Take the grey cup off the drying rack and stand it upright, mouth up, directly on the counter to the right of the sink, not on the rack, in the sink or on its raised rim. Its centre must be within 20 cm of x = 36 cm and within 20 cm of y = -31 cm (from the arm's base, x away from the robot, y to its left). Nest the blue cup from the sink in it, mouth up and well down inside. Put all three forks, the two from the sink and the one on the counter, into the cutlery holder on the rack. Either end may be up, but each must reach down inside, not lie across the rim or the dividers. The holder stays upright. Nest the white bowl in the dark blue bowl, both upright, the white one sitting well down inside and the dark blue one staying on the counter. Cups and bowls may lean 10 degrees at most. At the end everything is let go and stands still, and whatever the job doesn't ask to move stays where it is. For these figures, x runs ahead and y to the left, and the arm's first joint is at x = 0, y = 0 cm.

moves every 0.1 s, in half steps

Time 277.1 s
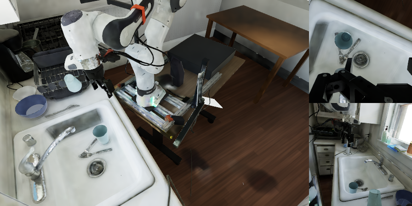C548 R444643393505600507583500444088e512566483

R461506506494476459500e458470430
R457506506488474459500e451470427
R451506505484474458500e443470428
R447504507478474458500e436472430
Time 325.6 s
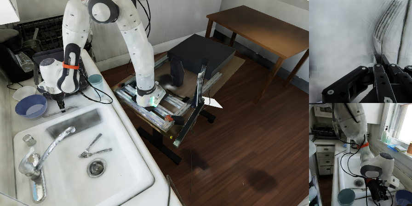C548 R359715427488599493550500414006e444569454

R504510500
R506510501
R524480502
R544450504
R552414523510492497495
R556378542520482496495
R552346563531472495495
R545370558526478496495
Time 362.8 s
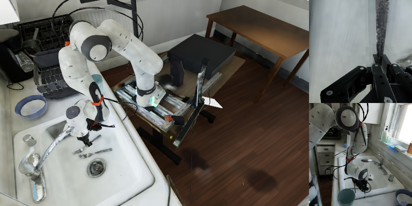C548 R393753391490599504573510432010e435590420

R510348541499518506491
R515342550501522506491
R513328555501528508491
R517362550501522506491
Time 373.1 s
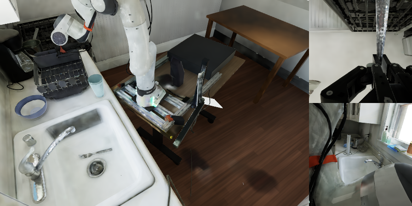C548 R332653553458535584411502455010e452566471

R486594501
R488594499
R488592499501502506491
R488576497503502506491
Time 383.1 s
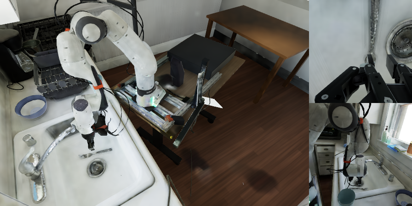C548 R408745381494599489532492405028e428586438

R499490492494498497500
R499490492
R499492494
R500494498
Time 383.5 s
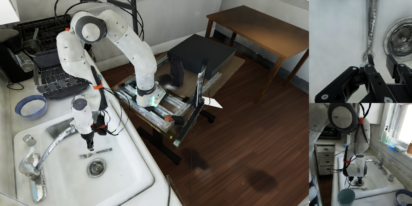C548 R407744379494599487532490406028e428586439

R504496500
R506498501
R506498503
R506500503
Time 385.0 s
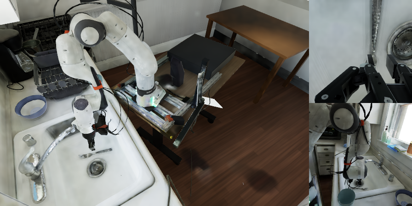C548 R408747381495599487532489406028e427588437

R491602489500504500500
R489590485
R487576485
R487556487
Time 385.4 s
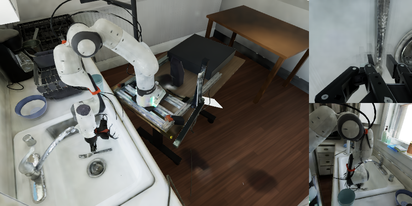C548 R408758381496599487531489406028e422597432

R487538489
R489528491
R489520493
R491518493
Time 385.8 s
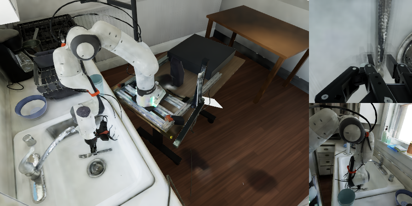C548 R408761381496599487531489406028e420600431

R492516495
R492516495500502502473
R494516495500502502473
R494516495500500502476
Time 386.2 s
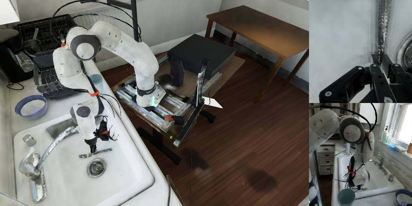C548 R408761381496599487531489405014e420600431

R494514495500500502486
R496516500502502502492
R498516500502502502492
R498516502502502500492
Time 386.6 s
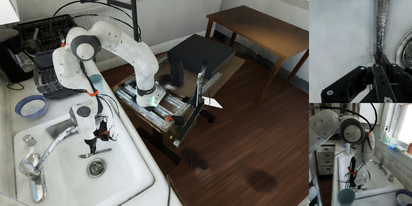C548 R407761380495599486531488406008e420601431

R498516502
R498516502
R498516502
R498516502
R496480504
R493442505
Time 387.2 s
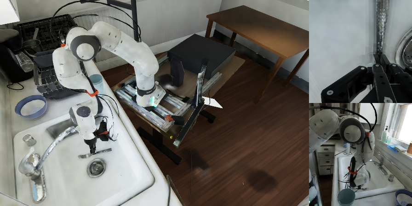C548 R406760379495599485530487405005e421600431

R476404520503506506492
R462370539505512515500
R450344558506516521500
R500500500500500500500
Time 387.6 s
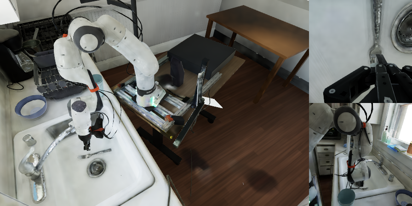C548 R401750380491598485525488404000e425592433

R500500500500500500500
R516534496501498494500
R515534495
R504518496
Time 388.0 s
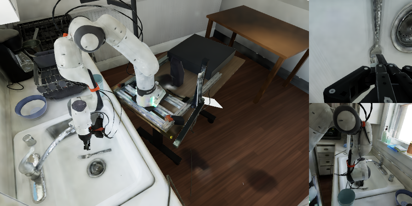C548 R401749380491598485525488404000e426591433

R498506498
hold
R498496500
hold
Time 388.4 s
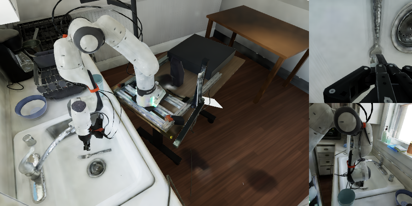C548 R400750380491598485525488404000e425592432

hold
hold
hold
R506502501502498500528
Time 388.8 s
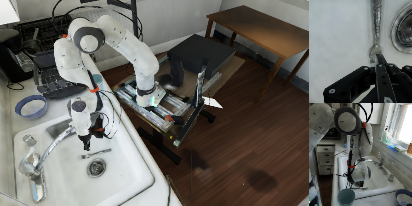C548 R401750379491598485525488404002e426592432

R510506501502498500528
R514510501502496500525
R516514502502496498515
R516516502502496498505
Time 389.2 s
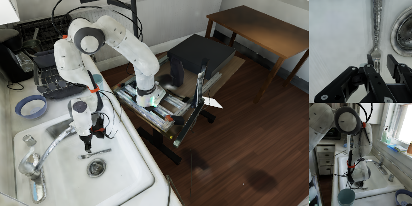C548 R402751379491599485527488404029e426592431

R514518501
R516520502502496498500
R514522499
R514522497502498498500
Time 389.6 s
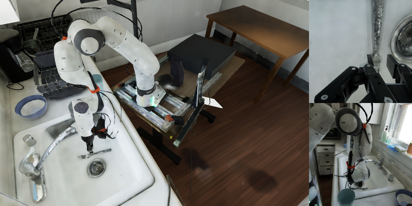C548 R404752380492599486529489405029e426593430

R512522497502498496500
R512522497502496496500
R510520499
R508522499
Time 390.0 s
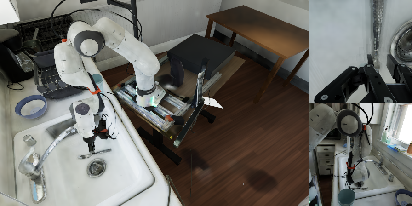C548 R407754380494599487530489405029e425595429

R506524499
R506526499
R504528498502498500500
R502528498
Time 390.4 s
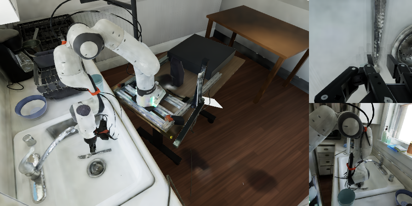C548 R408757380494599487531489406029e424596428

R500530498
R498530498
R496528498
R496524498
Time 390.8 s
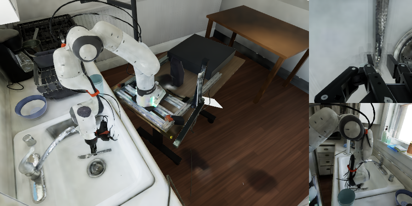C548 R408759380495599487532489406029e423599427

R496522498
R496520498
R496518498
R496518498
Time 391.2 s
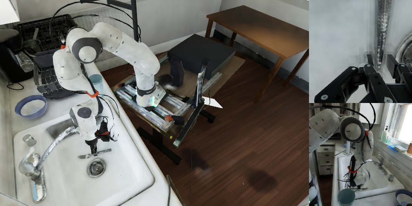C548 R408761380495599487532489406029e422601427

R496516498
R496516496
R498516496
R498516496
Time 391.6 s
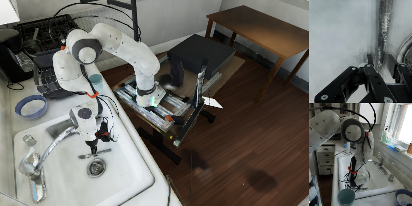C548 R408763380494599487532490406029e422602427

R498516498
R496518498
R498520498
R498520498
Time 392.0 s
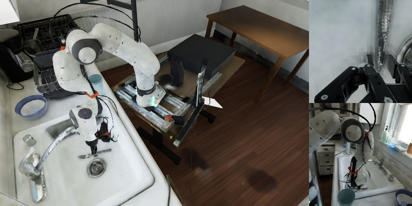C548 R408763380494599487532490406029e421602427

R500500500500500500500
hold
hold
hold
R500500500500500500471
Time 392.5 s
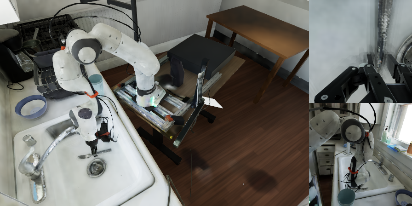C548 R408763380494599487532490406029e421602427

R500500502500500500471
R500502504500500500475
R501502506502500500485
R503504506502498500490
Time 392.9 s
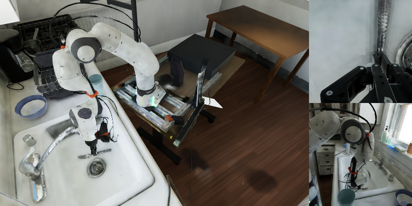C548 R408762379494599487532489406010e420602429

R506504505502498500490
R506504505502500500490
R504502504
R504502504
R506502505
R506502505
R506502505
R506502505
R504502504
R504502504
R504502504
R504502504
R504502504
R506502505
R504490504
R504478504
R501444506
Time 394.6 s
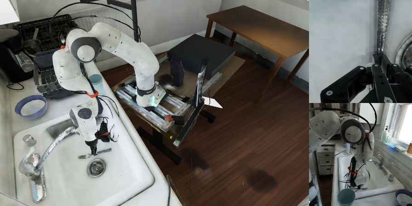C548 R408762379494599487533490406010e421601429

R497408508
R474372522501508508490
R454348538500516516490
R441334555502522522490
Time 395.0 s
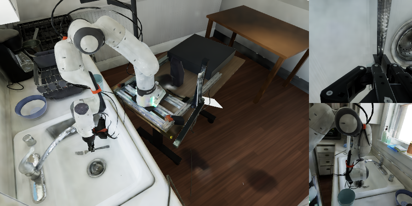C548 R405750381492599488529491405010e427591433

R453370550502518518490
R451372556504520518490
R450372558504524518490
R442364563504526520490
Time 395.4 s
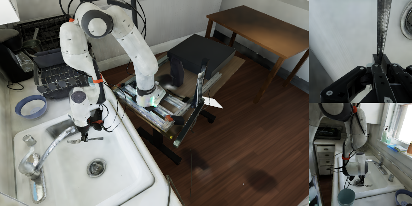C548 R398736388484598492521495402010e435579439

R437354572504528524490
R436350580506528527490
R441350589509530531490
R445354593511532533490
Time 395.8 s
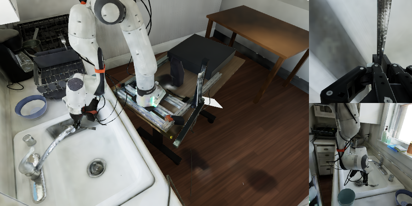C548 R388720400474596498507500400010e449567446

R447358595513532533490
R448360600511536535490
R448364602511538535490
R448366606509538537490
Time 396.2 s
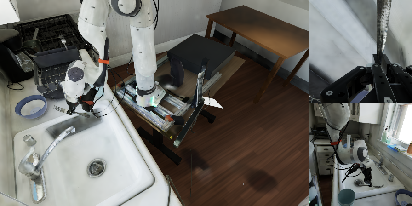C548 R380703415461591513492510401010e466560452

R450368606509538537490
R448370608508536539490
R448370608508534539490
R446372605510534539490
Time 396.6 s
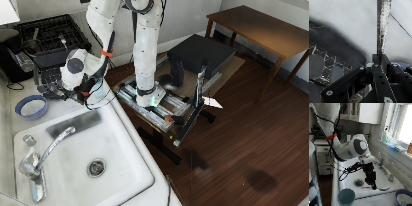C548 R372686435451582530471517406010e481558456

R446372605510534539490
R444374603510534539490
R442374601510532541490
R436372600510532541490
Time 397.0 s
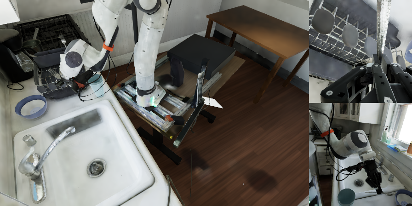C548 R366672453446571546452519414010e489558457

R432372598510530541490
R430372598510530541490
R428378598510530541490
R426384599510530541490
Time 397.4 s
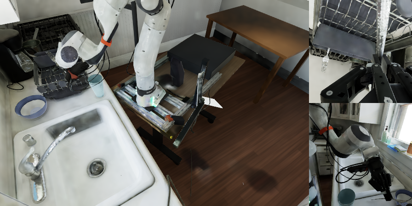C548 R359657471445557560436517425010e492558457

R429400590509528537490
R430418580509524535490
R429434568507520531490
R426448565505516529490
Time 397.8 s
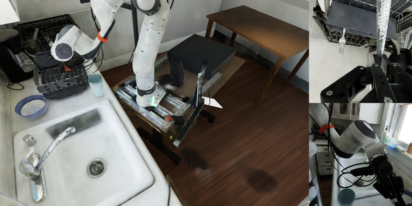C548 R354646485447545572425513436010e489558457

R424456565504514524490
R424462565502510522490
R435470546500506518490
R438474538500504516490
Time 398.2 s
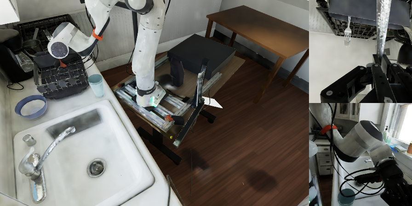C548 R349643495449540576420511441010e484558457

R443476531501502514490
R445476527501502514490
R448478523499500514490
R452480520499500514490
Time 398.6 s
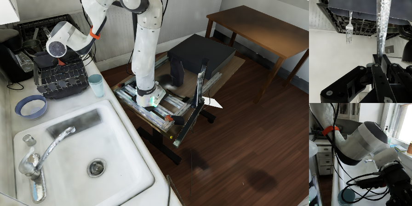C548 R345642501451538578418510444010e479558458

R454480516499498514490
R457480512499498512490
R457480510499498512490
R459480508499498512490
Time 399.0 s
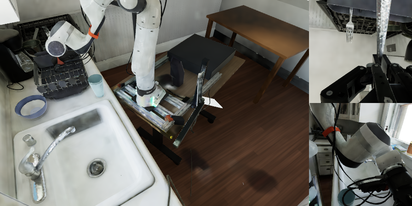C548 R343642504451536579417510444010e477558459

R459480508499498512490
R461480504497498512490
R466482501497498512490
R466480495497498512490
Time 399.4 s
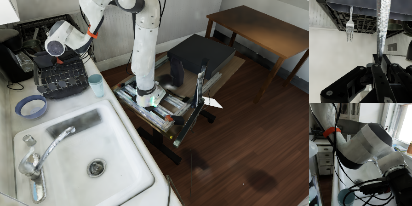C548 R342642506451536580417509445010e476558459

R469482493497496510490
R471480493497496510490
R471482493497496510490
R473484493497496510490
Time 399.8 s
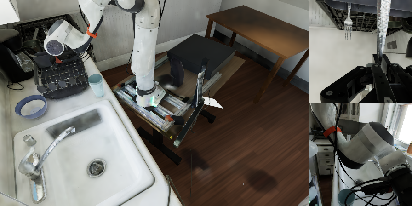C548 R340640506450535580417507445010e475558459

R481492492497496506490
R487500493
R495504493
R499502494
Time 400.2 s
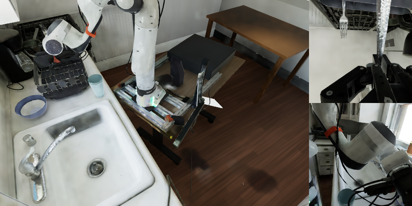C548 R338640505449534579417505444010e474558460

R502500496
hold
hold
hold
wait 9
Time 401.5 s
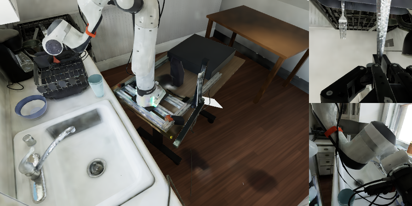C548 R338640505448535578418505444010e474558460

hold
hold
R504502500
R502502500
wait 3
R485502527502504502490
R471504553504506504490
